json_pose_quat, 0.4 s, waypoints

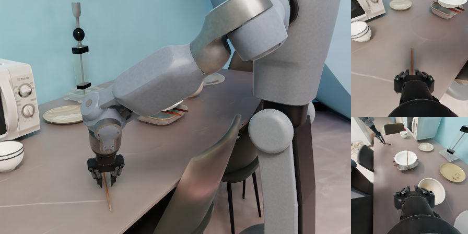R 470 -243 163, 15 57 -80, 97 -25 0, 19. L 282 560 12, 37 -27 -89, -60 -80 -1, 25. Camera -386 1129 541, 56 -75 -36, -80 -60 0
{"right": {"position": [0.470, -0.243, 0.163], "rotation": [0.191, -0.751, -0.581, -0.247], "gripper": 0.019}, "left": {"position": [0.282, 0.560, 0.012], "rotation": [0.073, 0.921, -0.309, 0.225], "gripper": 0.025}}

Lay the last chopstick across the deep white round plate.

{"left": {"position": [0.282, 0.559, 0.010], "rotation": [0.073, 0.921, -0.309, 0.226], "gripper": 0.000}}
